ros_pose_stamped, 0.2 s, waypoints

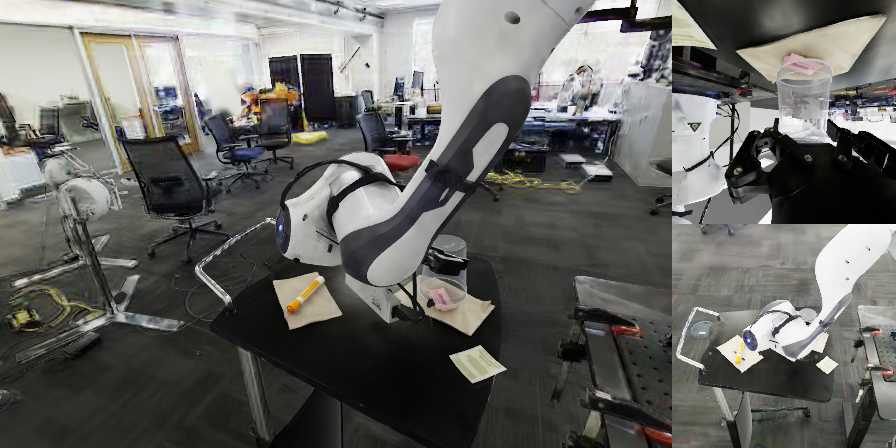R 440 -59 107, -55 -73 -41, 80 -60 -1, 75. Camera 370 540 443, 41 -81 -42, -90 -43 -5
pose: {position: {x: 0.4399, y: -0.0586, z: 0.1073}, orientation: {x: 0.750, y: 0.378, z: -0.486, w: 0.241}}
gripper: {position: 0.0754}

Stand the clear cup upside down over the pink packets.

pose: {position: {x: 0.4411, y: -0.0580, z: 0.0932}, orientation: {x: 0.748, y: 0.384, z: -0.489, w: 0.232}}
gripper: {position: 0.0357}
